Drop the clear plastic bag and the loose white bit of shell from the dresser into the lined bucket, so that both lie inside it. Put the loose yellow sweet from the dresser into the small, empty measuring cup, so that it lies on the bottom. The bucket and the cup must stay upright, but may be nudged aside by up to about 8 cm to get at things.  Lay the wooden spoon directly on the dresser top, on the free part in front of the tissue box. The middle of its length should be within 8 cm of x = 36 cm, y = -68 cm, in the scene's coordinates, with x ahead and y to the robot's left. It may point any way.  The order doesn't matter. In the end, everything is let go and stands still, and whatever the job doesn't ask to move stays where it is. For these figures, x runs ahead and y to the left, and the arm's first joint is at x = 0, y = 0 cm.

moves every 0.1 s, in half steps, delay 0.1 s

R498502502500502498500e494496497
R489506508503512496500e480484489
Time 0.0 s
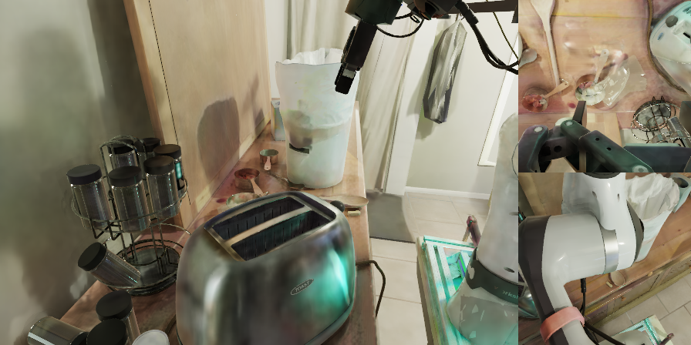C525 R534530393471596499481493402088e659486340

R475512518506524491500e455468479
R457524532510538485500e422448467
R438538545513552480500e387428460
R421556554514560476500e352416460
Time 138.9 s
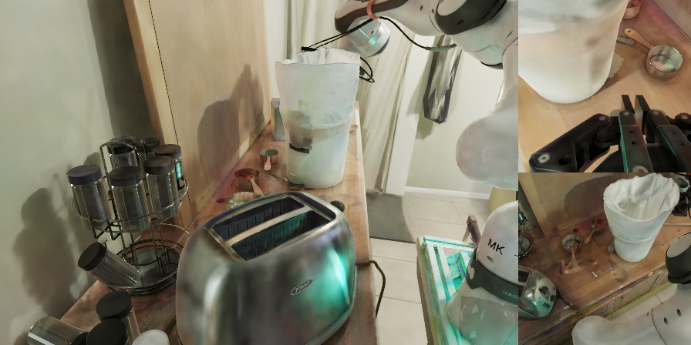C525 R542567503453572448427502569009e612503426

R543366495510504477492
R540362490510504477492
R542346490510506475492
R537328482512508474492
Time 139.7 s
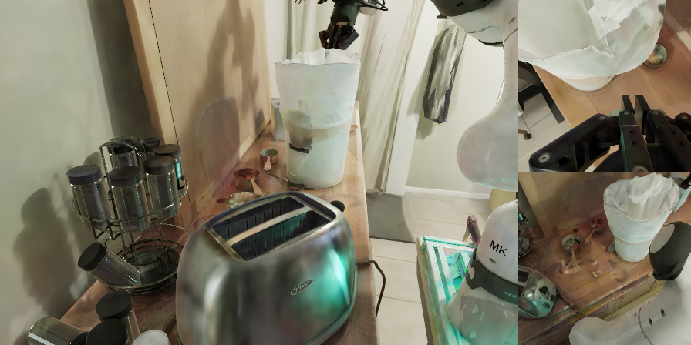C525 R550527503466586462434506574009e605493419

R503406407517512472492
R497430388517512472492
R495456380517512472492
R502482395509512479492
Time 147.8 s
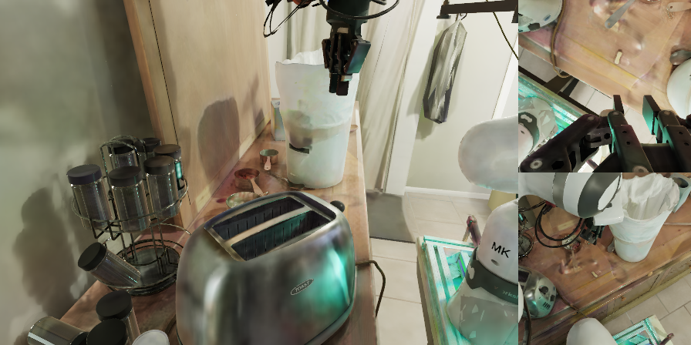C525 R537534409494600494473504596025e587484304

R504586499512514498500
R504590503512514498500e502538462
R503592507512516498500
R501602506511516498500
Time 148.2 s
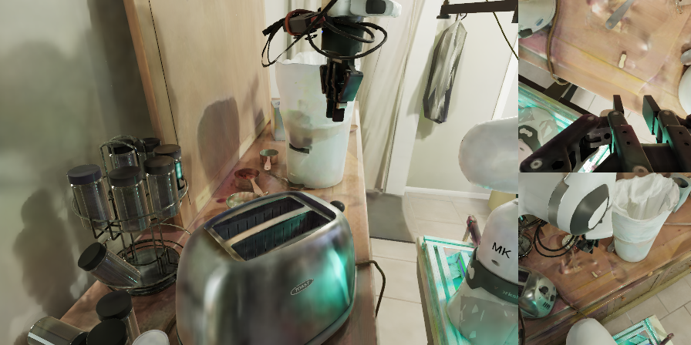C525 R535546407496600496479503598025e586488300

R505586509511514498500
R506586513511514498500
R506588515511514498500
R503598517511516498500
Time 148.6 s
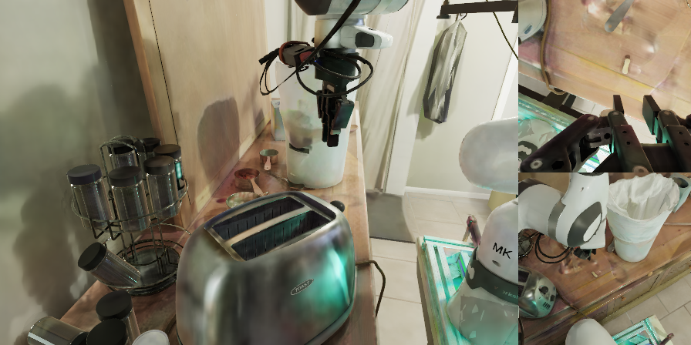C525 R534558405497600496485503599025e585490299

R507584517511514498500
R509586520509514497500
R508588524509512497500
R506596527509514497500
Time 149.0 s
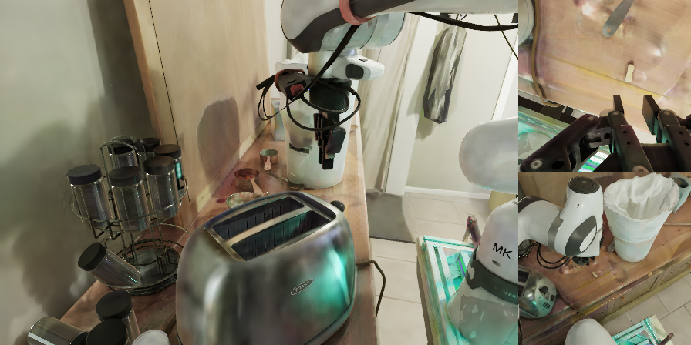C525 R532570404499600497490503599025e584491298

R508584528507512497500e479490517
R512576528506510499500e480486521
R512566528504508501500
R510560528504506503500
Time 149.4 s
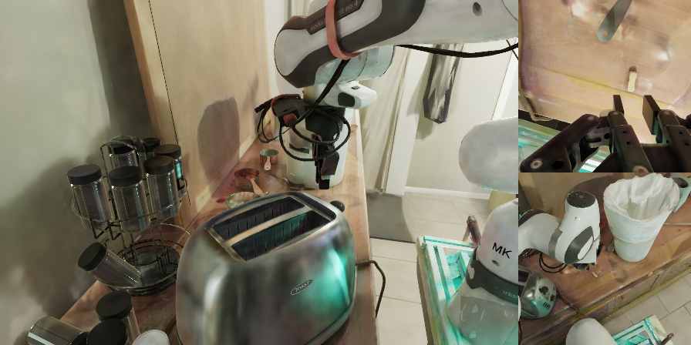C525 R531581405501600499494501600025e582491299

R512554526504506501500
R512546526504506501500
R514540527506504501500
R514534527506504501500
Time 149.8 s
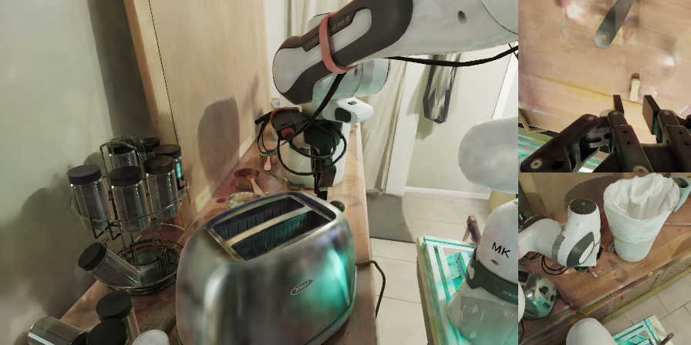C525 R531588405501600498496502600025e580489301

R516532527506504501500
R516532527506504499500
R516532527506504499500
R516526527506504499500
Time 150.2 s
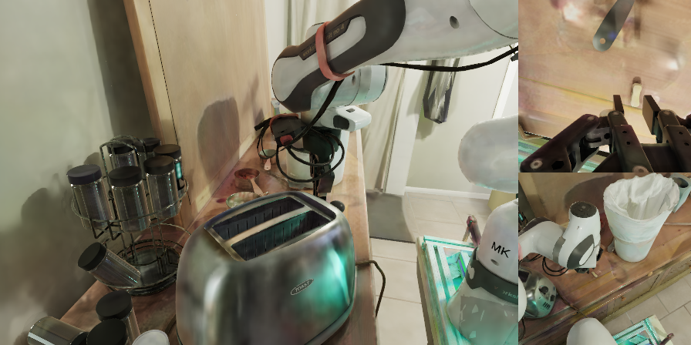C525 R530591405501600498496502600025e579488303

R518520527506504501500
R518514525506504501500
R518512525508502501500
R518512525508502501500
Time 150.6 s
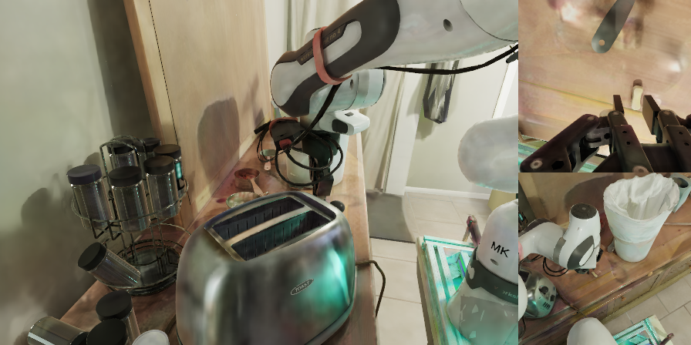C525 R530593405501600497497503600025e578488304

R518512525508502499500
R517510521
R512506514
R507502509
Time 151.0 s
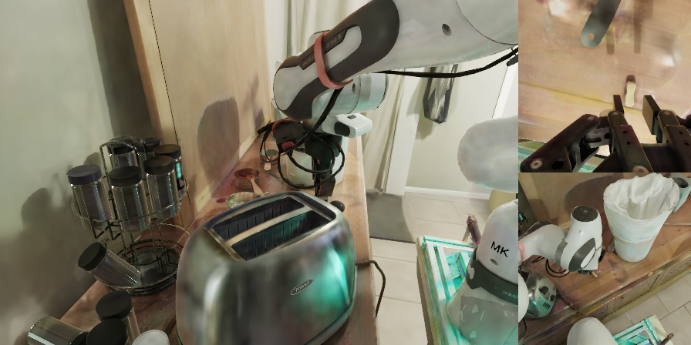C525 R532594408501600500499500600025e578488304

R501500504
hold
hold
hold
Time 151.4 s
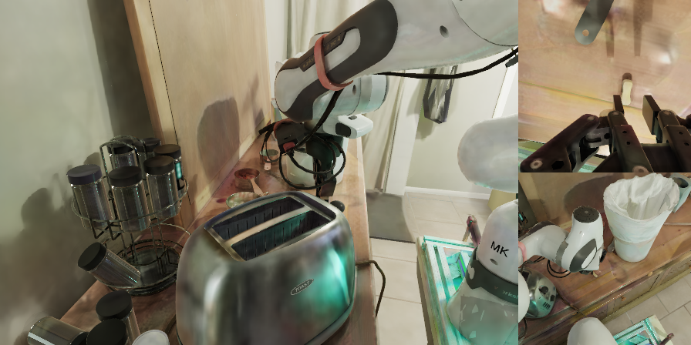C525 R532594408501600501498499600025e578488304

hold
hold
R500514500
R500528500500502500500
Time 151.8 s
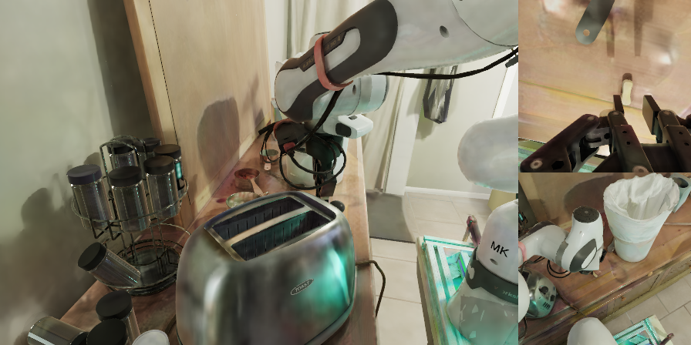C525 R532594408501600501498499600025e577488304

R502538500
R504538501
R502534498498504502500
R500524498
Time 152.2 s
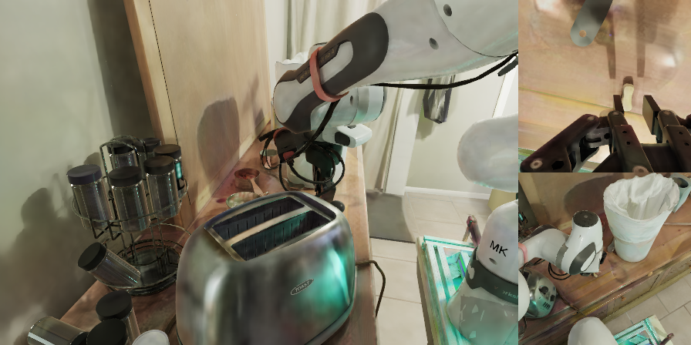C525 R533599409501600502498498600025e575489305

R498522498
R498520498
R498520498
R499520496
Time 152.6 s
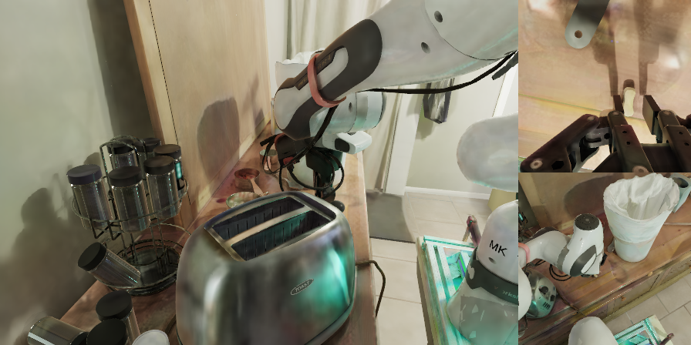C525 R533602409501600502500498600025e574488306

R499518496
R499512496
R498508498
R498504498498500500475
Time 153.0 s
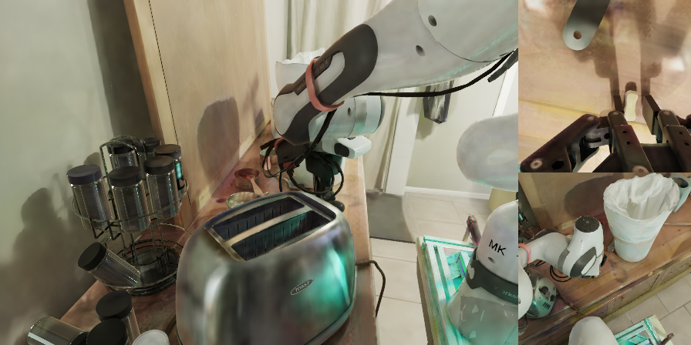C525 R533604409501600501500499600025e573487307

R498504498498500500475
R498502498498500500479
R498502498498500500489
R498502498498500502492
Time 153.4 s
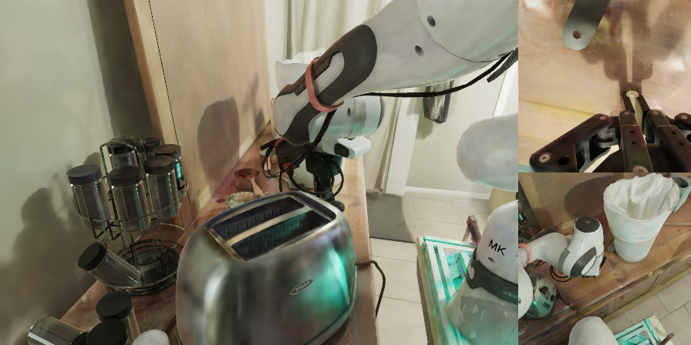C525 R533604409501600501500499600008e573487307

R498502498498500502492
R498502498498500502492
R498502498
R499502496
R499502496
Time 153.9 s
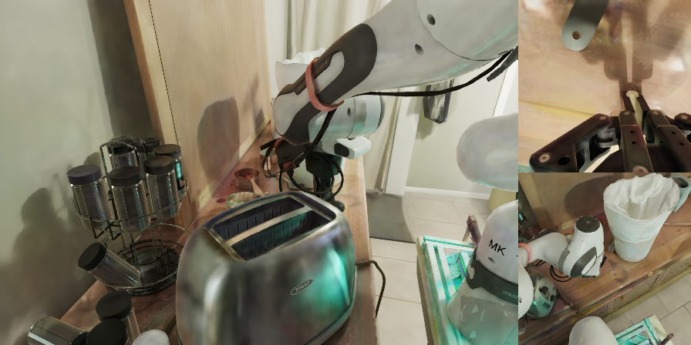C525 R533604409500600501500499600008e573487308

R499502496
R499502496
R499502496
R499502496
R499502496
R499502496
R499502496
R499502496
R499502496
R499502496
R499502496
R499502496
R499502496
R499502496
R503480496
R505458497
R520446501499494506492
R536438504500488512492
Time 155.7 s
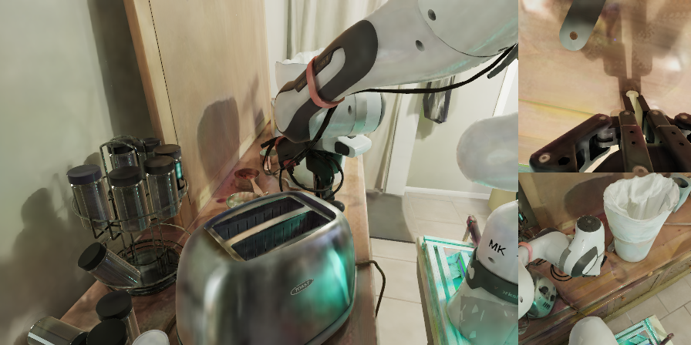C525 R533603409499600501500499600008e574486308

R553450508502478523492
R569464513506472529492
R570480517508468538492
R565488524512468542492
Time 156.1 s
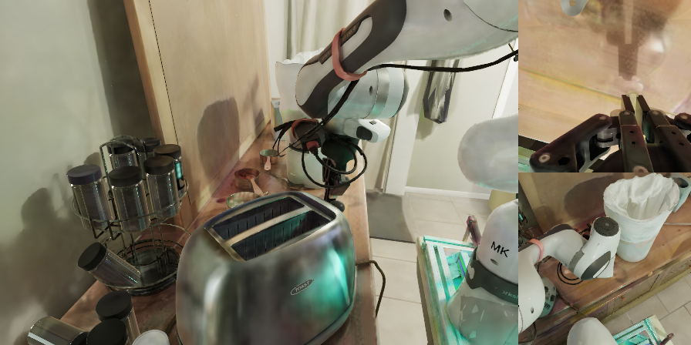C525 R539597413487599500491499600008e580483308

R560494530513468547492
R553498535513470549492
R550502544510470550492
R548504556510472550492
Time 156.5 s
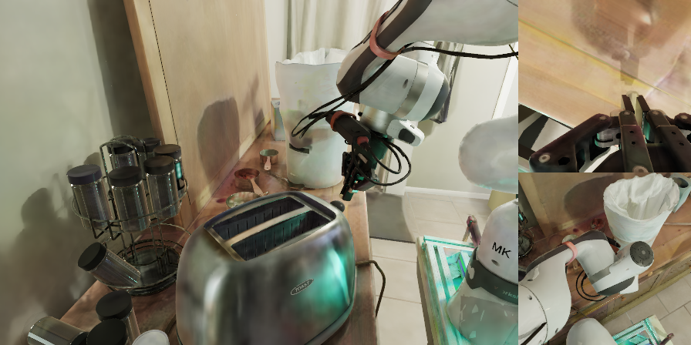C525 R549596418466594503477489597008e585479313

R545502572507478548492
R541502584503484545492
R534498590501486543492
R523492597498488538492
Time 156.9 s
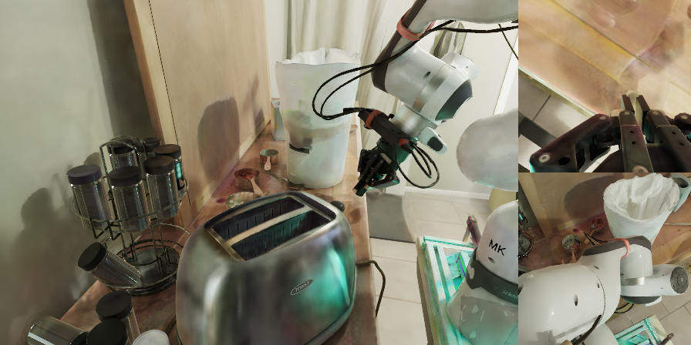C525 R558597427447585503470479593008e587469331

R519488598492490535492
R517486598489490531492
R510486579490490525492
R506486578488492522492
